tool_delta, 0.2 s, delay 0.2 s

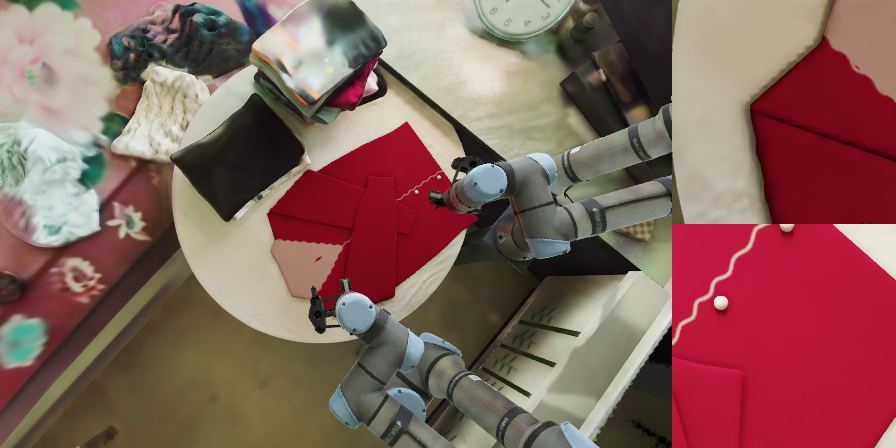R 316 1169 204, -1 100 1, 96 1 -27, 44. L 45 1166 -62, 0 100 0, -18 0 98, 45. Camera 1360, 1 99 13, 100 -1 0

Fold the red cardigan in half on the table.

R408535623499500562495 L412491626501500451495
